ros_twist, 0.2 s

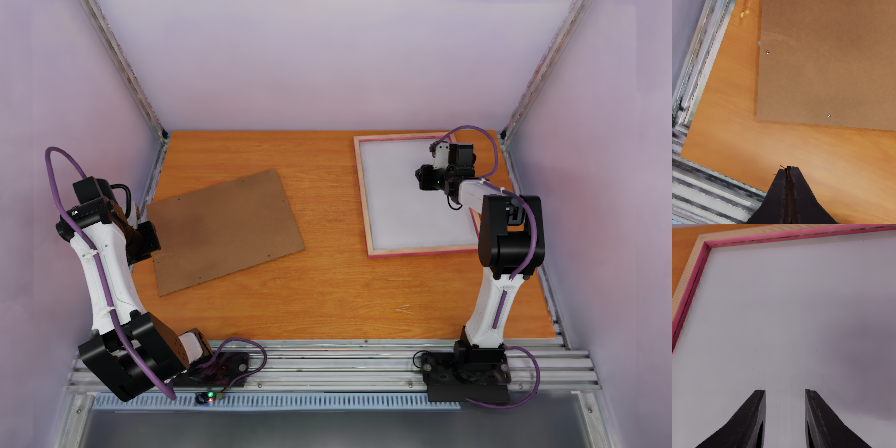R 526 -252 83, 69 31 -65, 20 -95 -24, 19. L 210 421 201, 23 10 -97, 43 -90 0, 0. Camera -163 4 967, 51 -1 -86, 0 -100 1

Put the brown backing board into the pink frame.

right_twist: {linear: {x: -0.013, y: 0.133, z: 0.002}, angular: {x: 0.16, y: 0.17, z: 0.16}}
right_gripper: {position: 0.020}
left_twist: {linear: {x: 0.000, y: 0.000, z: 0.000}, angular: {x: 0.00, y: 0.00, z: 0.00}}
left_gripper: {position: 0.000}
